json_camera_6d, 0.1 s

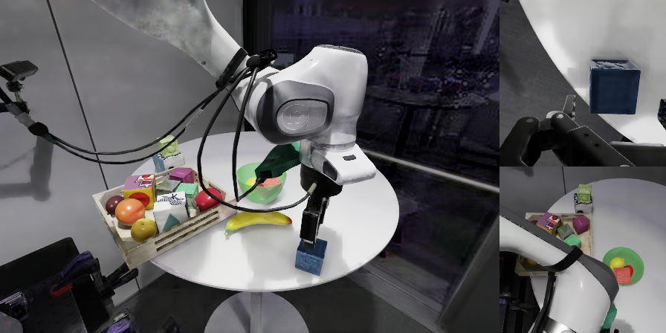R 131 138 517, 0 88 47, 45 -42 79, 77. Camera 457, -1 -88 -47
{"arm": {"position": [0.131, 0.138, 0.517], "rotation": [-0.892, -0.212, 0.399, 0.451, -0.424, 0.785], "gripper": 0.077}}

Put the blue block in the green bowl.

{"arm": {"position": [0.135, 0.141, 0.520], "rotation": [-0.893, -0.210, 0.397, 0.450, -0.423, 0.787], "gripper": 0.077}}
